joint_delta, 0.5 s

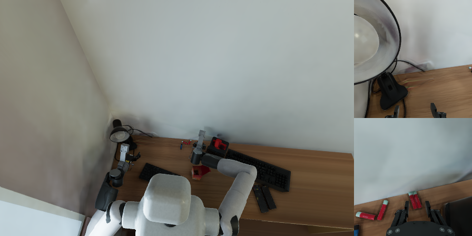R joints 71 32 -112 -85 117 -12 -59, 558 -164 36, 69 -17 -70, -23 -97 1, 35. L joints 31 30 -11 -128 -34 41 3, 401 293 127, 81 -10 -58, -13 -99 0, 70. Camera -89 -8 1362, 54 2 -84, 9 -100 3

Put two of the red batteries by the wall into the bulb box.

R480479499551500501529501 L500500500500500500500501
